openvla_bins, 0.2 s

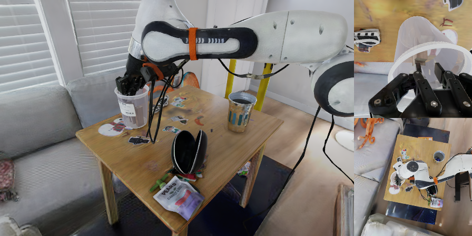R -173 -76 732, -38 70 60, -58 33 -74, 32. Camera 436, 1 -85 -53

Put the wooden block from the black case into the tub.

128 128 128 128 128 128 92
